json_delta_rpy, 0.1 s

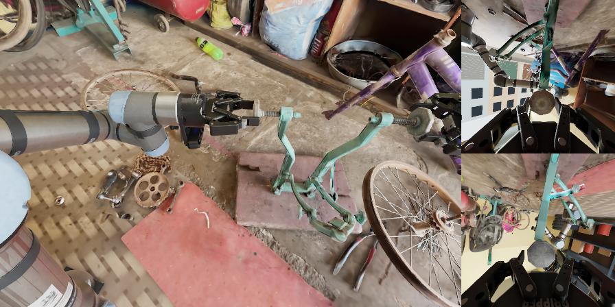R 591 -275 405, -26 97 1, -95 -25 -19, 76. L 500 68 407, 27 -96 0, 95 27 -15, 60. Camera 152 4 751, 54 19 -82, 33 -94 -1

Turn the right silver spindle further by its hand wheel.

{"left": {"rotation": {"roll": 2.7, "pitch": -9.8, "yaw": -0.3}, "grip": 0.45}}
